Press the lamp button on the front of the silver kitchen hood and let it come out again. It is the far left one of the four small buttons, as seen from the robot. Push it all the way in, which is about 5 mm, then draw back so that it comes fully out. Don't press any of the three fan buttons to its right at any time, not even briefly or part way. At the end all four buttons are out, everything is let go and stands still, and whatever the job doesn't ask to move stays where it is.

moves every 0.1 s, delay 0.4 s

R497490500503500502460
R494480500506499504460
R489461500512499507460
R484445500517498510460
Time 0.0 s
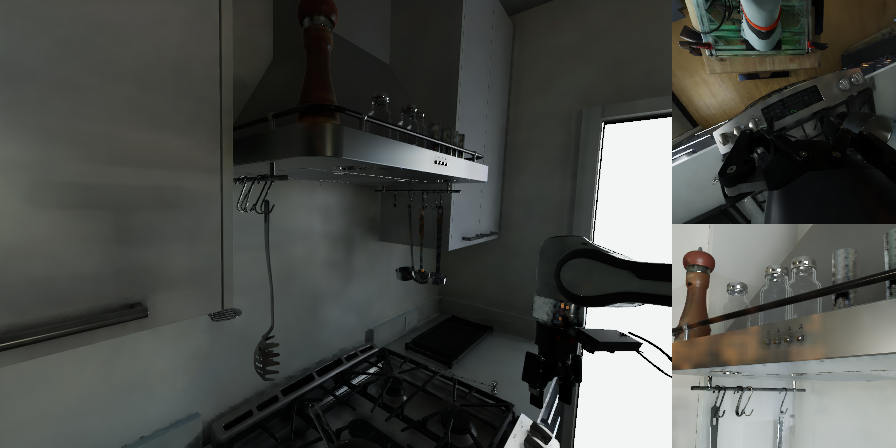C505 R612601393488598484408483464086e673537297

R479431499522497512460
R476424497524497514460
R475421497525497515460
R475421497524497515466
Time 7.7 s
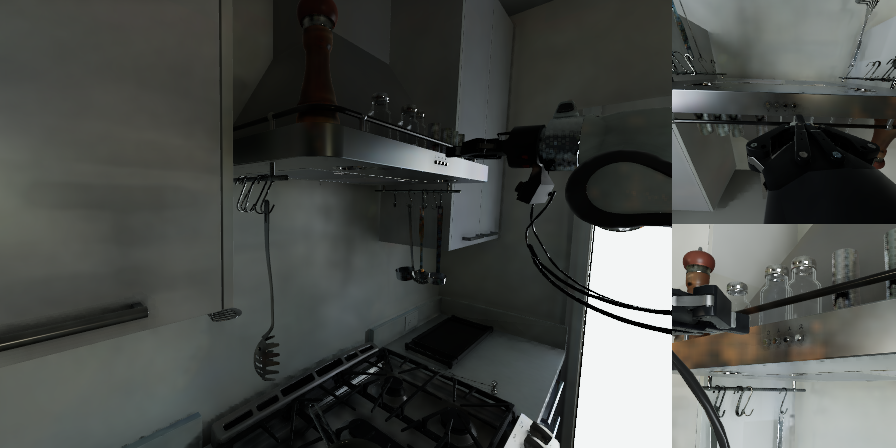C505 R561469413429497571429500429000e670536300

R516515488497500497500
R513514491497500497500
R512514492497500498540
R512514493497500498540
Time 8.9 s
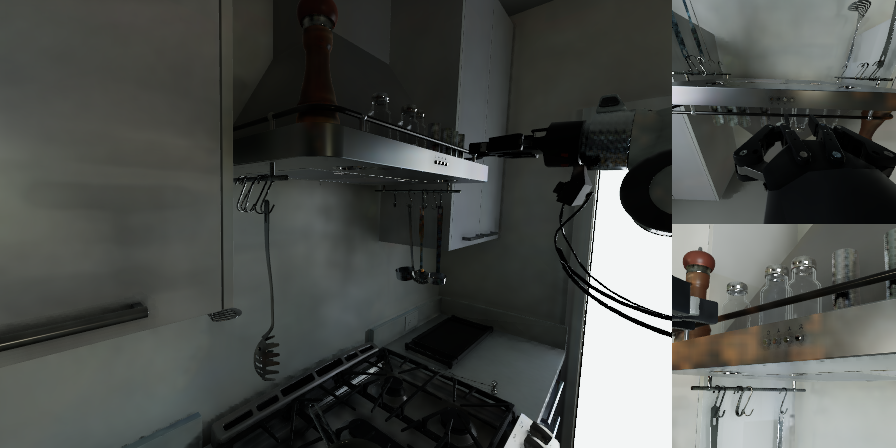C505 R570470405429497571429500429039e677541293

R505510498498500498511
R504507498
R502504498
R501502499
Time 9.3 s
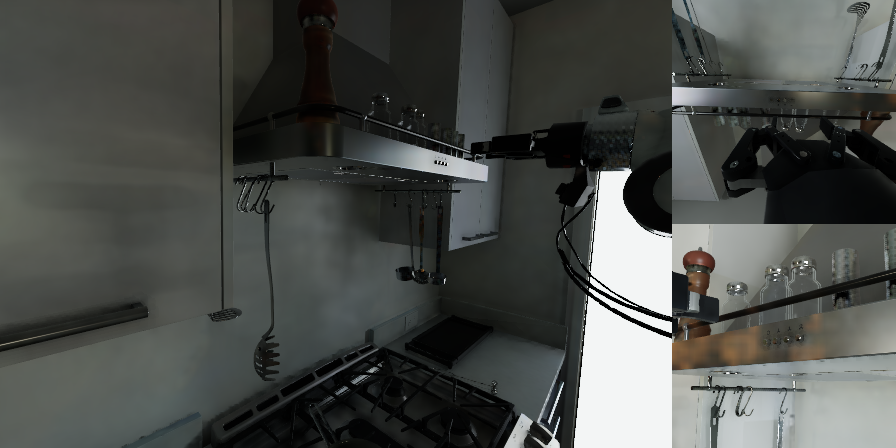C505 R570471404429498571429500429080e678542292

hold
hold
R499499502
R499499501
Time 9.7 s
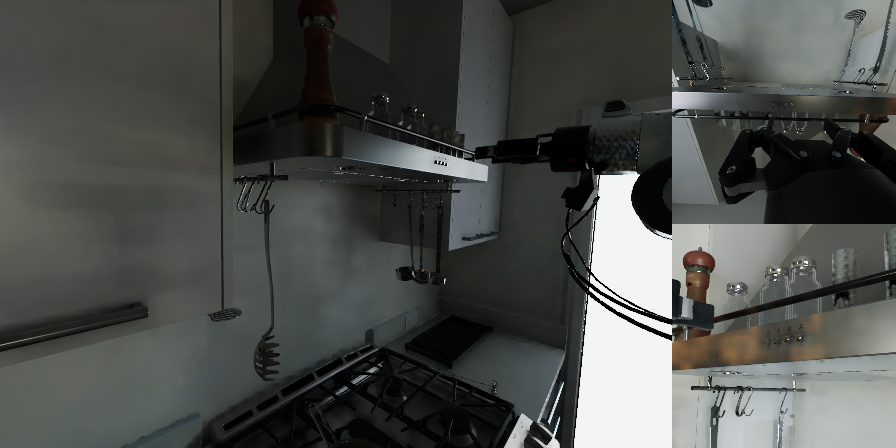C505 R572473404429500570430500429086e679543291

R499499501
R499499501
R499499501
R499499501
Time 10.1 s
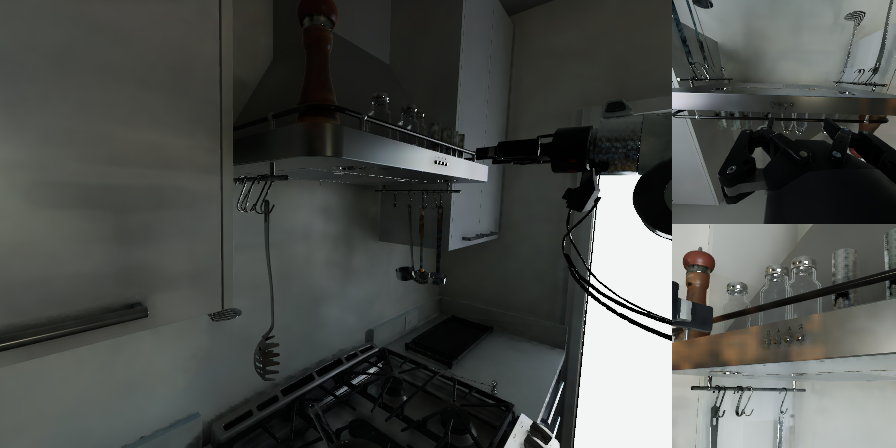C505 R572473404429500570430500429086e679543291

R499499501
R499499501
R499499501
R499498501
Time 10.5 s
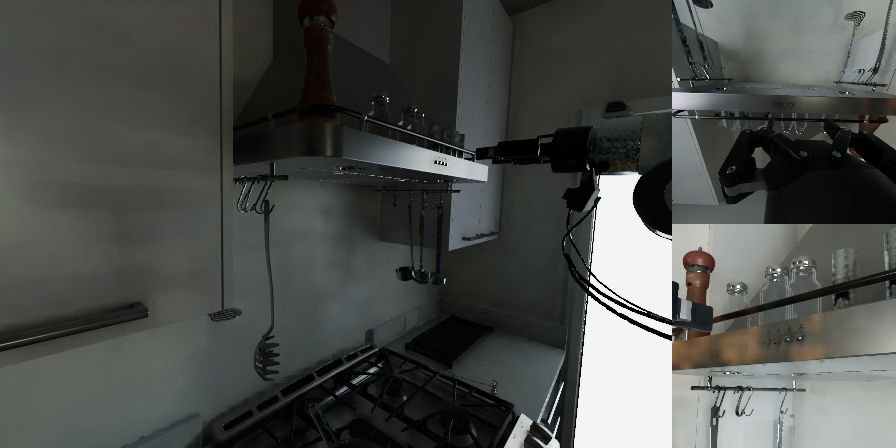C505 R572473404429500570430500429086e679543291

R499498501
R500498501
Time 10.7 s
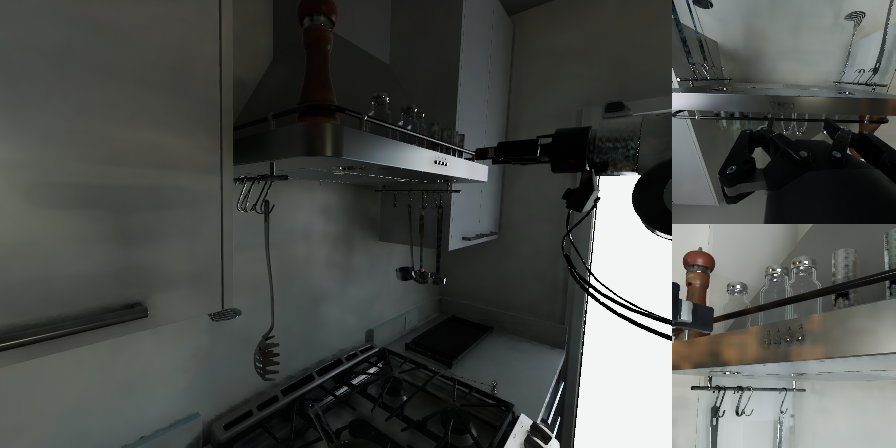C505 R572473404429500570430500429086e679543291

done
